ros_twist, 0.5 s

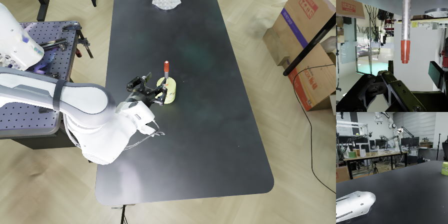R 589 -262 224, 49 85 -17, -86 50 0, 57. Camera 589 -683 768, 5 46 -89, 100 -7 2

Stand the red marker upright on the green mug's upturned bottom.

twist: {linear: {x: 0.000, y: 0.000, z: 0.001}, angular: {x: 0.00, y: 0.00, z: 0.00}}
gripper: {position: 0.056}
